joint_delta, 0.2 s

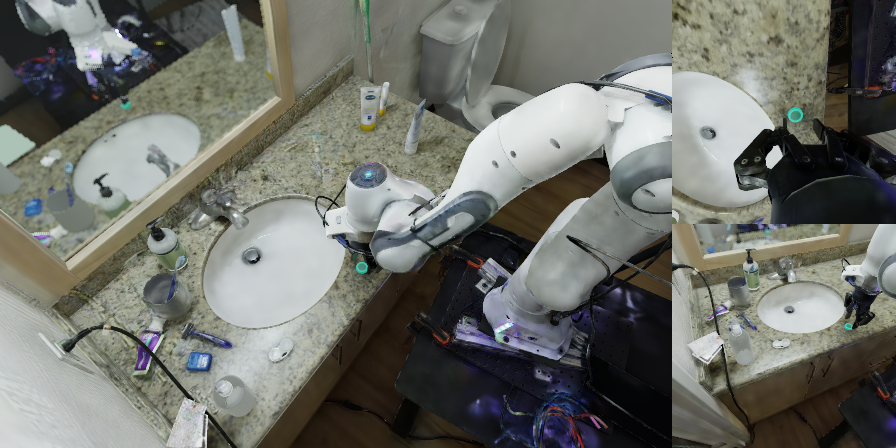R joints -8 -6 25 -154 7 148 -68, 385 110 40, -3 0 -100, -97 24 3, 52. Camera 209 555 974, 27 -46 -85, -87 -50 0

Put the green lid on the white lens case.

R501488498484502521496501
